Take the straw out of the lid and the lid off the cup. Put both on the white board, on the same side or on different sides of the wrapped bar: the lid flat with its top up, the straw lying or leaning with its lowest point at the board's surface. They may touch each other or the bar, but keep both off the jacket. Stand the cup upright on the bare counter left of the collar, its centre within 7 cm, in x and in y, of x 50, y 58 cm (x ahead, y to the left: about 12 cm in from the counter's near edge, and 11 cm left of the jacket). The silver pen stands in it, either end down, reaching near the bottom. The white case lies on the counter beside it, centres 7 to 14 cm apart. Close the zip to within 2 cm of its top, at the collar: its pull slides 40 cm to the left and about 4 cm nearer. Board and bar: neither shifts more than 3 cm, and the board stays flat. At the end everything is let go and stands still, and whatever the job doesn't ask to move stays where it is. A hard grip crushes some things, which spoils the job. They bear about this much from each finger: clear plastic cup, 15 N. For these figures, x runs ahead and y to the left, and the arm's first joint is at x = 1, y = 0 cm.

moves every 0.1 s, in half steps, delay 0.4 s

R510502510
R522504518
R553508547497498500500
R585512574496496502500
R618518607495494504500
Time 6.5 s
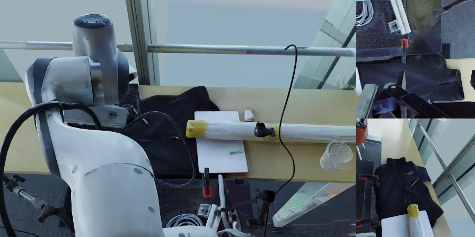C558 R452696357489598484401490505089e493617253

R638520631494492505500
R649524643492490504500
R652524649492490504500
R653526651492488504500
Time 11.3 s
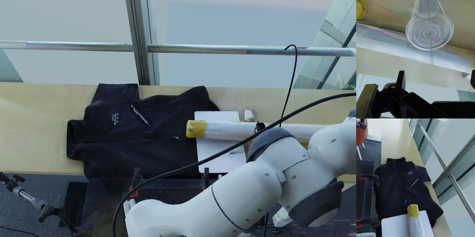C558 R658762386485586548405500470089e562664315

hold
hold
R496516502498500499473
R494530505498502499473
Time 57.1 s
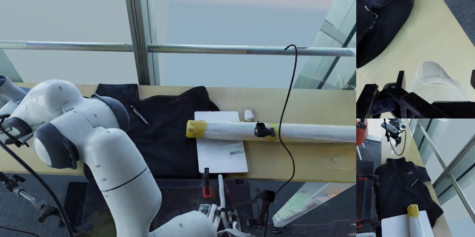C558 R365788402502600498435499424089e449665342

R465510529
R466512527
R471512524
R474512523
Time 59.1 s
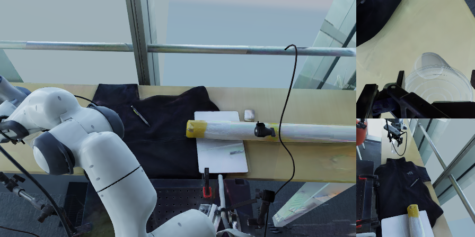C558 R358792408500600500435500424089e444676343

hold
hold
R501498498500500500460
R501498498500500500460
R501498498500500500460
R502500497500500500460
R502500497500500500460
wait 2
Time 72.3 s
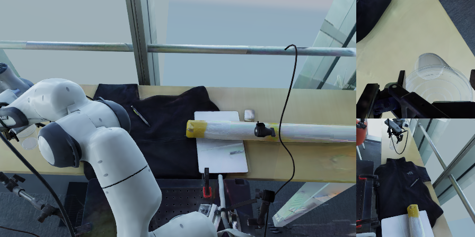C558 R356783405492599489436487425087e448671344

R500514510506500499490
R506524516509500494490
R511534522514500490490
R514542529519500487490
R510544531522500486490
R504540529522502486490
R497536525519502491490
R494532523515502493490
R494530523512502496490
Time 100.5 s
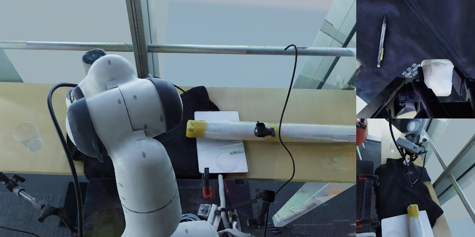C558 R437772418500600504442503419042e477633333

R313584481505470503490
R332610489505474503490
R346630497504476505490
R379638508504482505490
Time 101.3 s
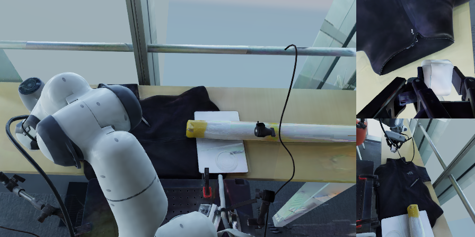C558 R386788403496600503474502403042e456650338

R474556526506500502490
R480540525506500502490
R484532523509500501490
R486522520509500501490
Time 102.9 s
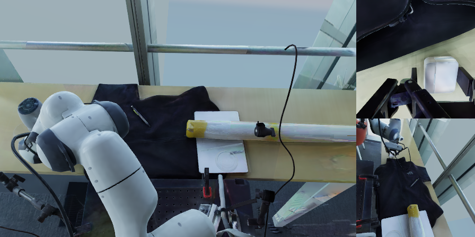C558 R375813405494600505479504402058e447672344

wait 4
R501484496
R500470493
R513438495497502500500
R526410494496504499500
R570388512493512500500
R611376527490520498500
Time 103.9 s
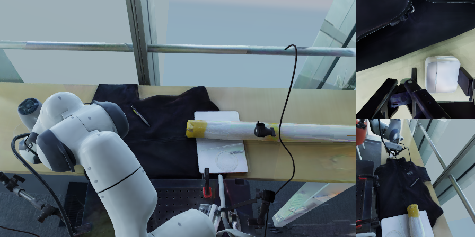C558 R374813405494600506478504402058e447672344

R649384546487528498500
R668398557487532498500
R674422561486534500500
R672440565486534500500
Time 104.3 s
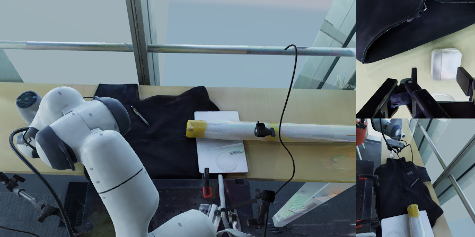C558 R377803410493599508475506403058e450666343

R667462568486534500493
R662474575487534501493
R655490579488534499489
R647502586488534499494
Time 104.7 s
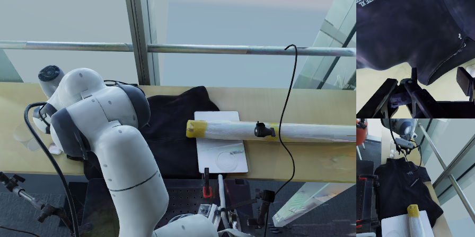C558 R401789425496600508458505409058e462655345

R626516581488532499493
R607532578489530502500
R578544562489524502500
R559550551489520502500
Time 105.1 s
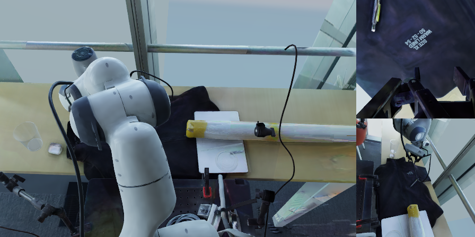C558 R427785439498600506441504419048e472654349

R535542534490516503500
R517534524490512503500
R502520511492508504500
R495510504492504504500
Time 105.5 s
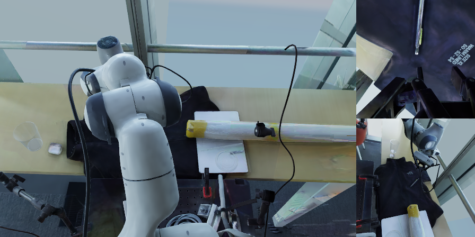C558 R446788451501600504429504429044e477659353

R494504498492504504500
R493502495492502504500
R495502494492502504500
R493502493492502504500
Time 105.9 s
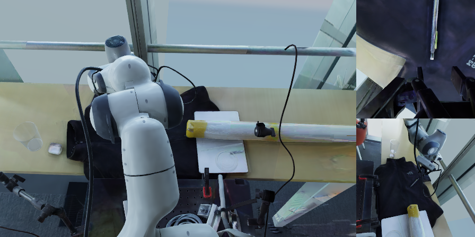C558 R451793455502600503426503433044e478665356

R495504494495502504500
R495502497
R497502498
hold
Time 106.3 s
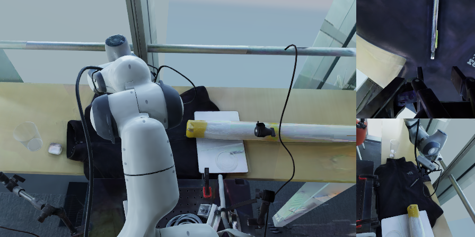C558 R451793456501600502425502434044e478666356

hold
hold
hold
hold
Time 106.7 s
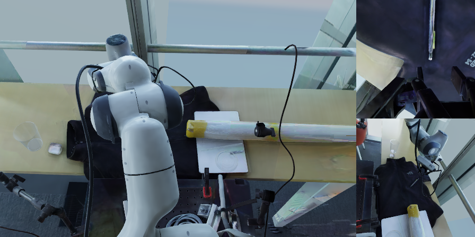C558 R450793455500600500424500435044e478667356

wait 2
R503510495495500497500
R507522493491500491500
R512548489483500483488
R515572489477500477488
R516582494478498475485
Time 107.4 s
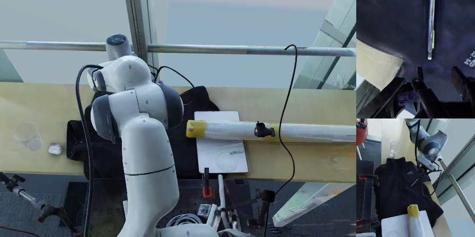C558 R450793455500600500425500434044e478668357

R517584504484498474494
R515570510493498478494
R514556515498500482500
R513540516503500485500
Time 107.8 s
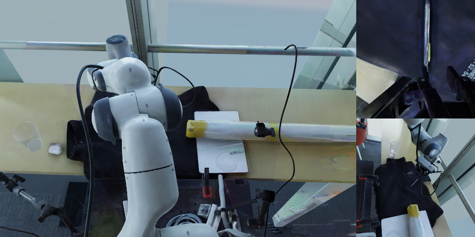C558 R451799451504599488425495434031e477673358

R514528515505500486500
R514524512506500487500
R512518511506500487500
R510510510505500489500
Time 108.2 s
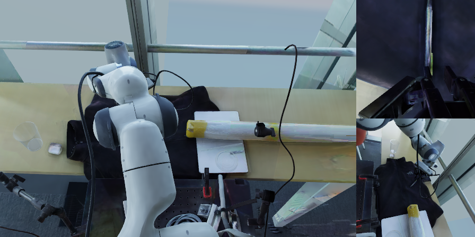C558 R452809449509598481425494434024e475686360

R509506511505500489500
R509502511505500489500
R509502511505500489500
R507502507505502489500
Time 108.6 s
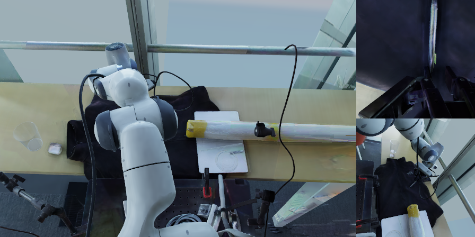C558 R453812449510598481425495434024e475690360

R504502505503502492500
hold
hold
R504500501
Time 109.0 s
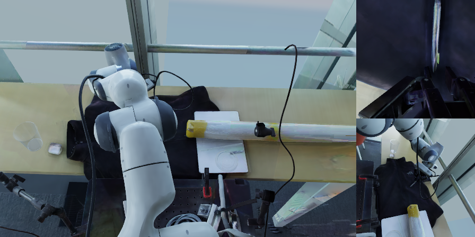C558 R454812450513598482425497434024e474690360

R503498500
hold
hold
hold
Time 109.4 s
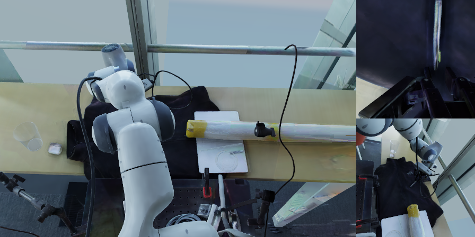C558 R454812451515597483425500434024e473691360

hold
R500500497499500502475
R500500497499500502475
R498500499500500503478
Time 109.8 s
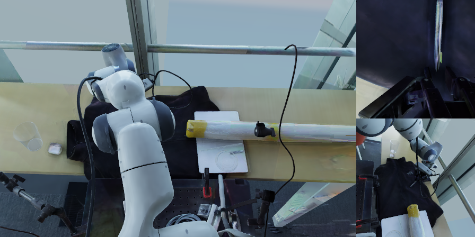C558 R454812451516597483425501434024e473691360

R498500499500500503488
R498500499500500503489
R498500499500500503489
R498500499500500503489
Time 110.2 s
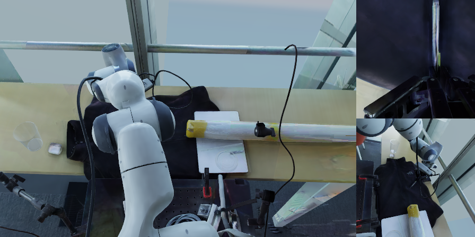C558 R454812451516597483425501434011e473691360

hold
hold
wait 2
R500488500
R500478500
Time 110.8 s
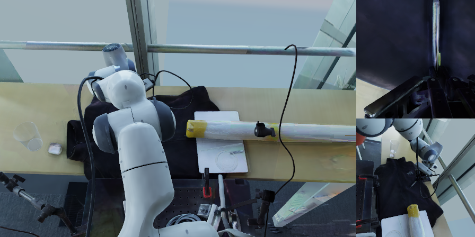C558 R454812451515597483424500434010e473691360

R500458500
R500442500
R501442498
R502448497
R504466491
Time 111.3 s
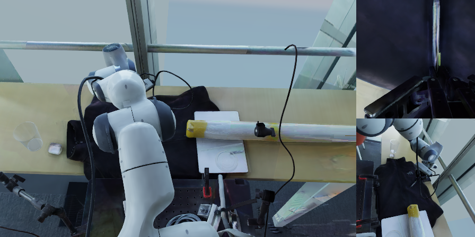C558 R454812451515597483424500434010e473690360

R504482488
R502492487
R501496488
R501496491
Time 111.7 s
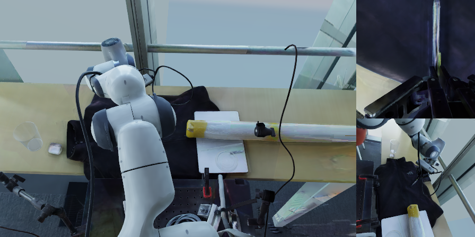C558 R454805452514598485424501434010e474686360

R500494493
R501492496
R501494496
R501496496
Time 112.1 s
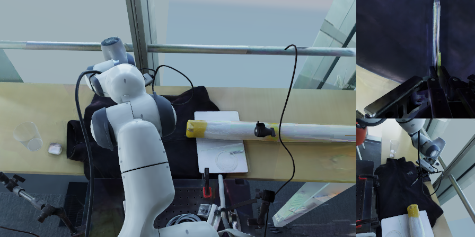C558 R454804452514598484424500434010e474684359

R501498496
R501500496
hold
hold
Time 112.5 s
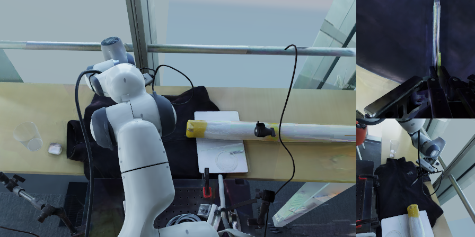C558 R454804451514598484425500434010e474683359

hold
hold
hold
hold
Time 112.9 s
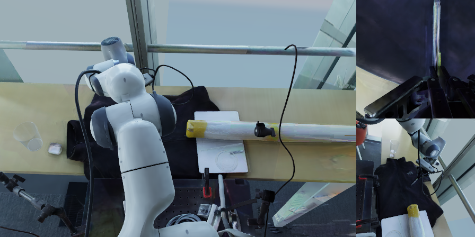C558 R454803451514598483425500434010e474683359

R493488500503498502490
R485476497507494505490
R466444489515486513490
R451416483524480522490
R429382465531472532490
R415358447536464540490
R399352429535460547490
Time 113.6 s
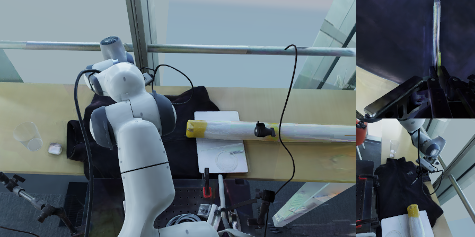C558 R453802451513598484426499433010e474680359

R391356416536456550490
R382372410533456550490
R378386412532454552490
R369404418529454552490
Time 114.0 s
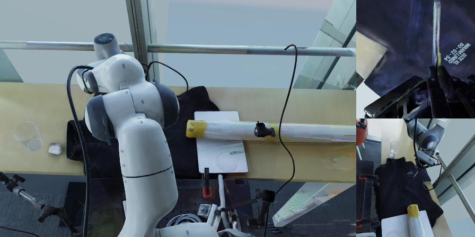C558 R439786450498600500437499423010e477662353

R365414425526456553490
R358428434524458553490
R352436443521458554490
R342448450515460555490
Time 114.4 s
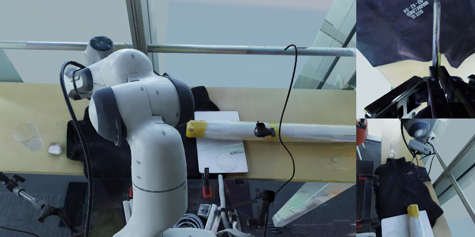C558 R417767438469594511458497409010e485644345

R333456459511462557490
R327464469506464558490
R321468477503468558490
R325482492500474556490
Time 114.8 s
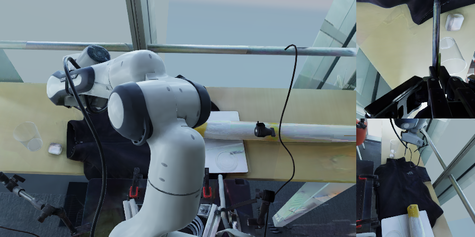C558 R394754423444583507484498401010e494642344

R334498500497478549490
R359538513495484538490
R379572523495490528490
R414616532496496519490
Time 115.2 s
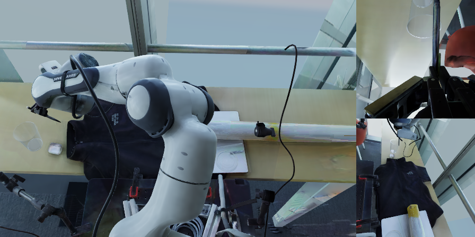C558 R369748410426567494508499400010e498653351

R439648538498502513490
R467658543500504507490
R482656543500506503490
R492632543502506501490
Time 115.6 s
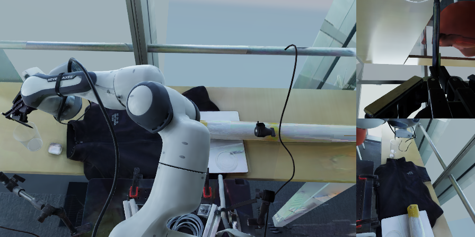C558 R349750405417553484519500402010e494671359

R496610541502506501490
R497590539501506498490
R499578536502506497490
R500570532502506497490
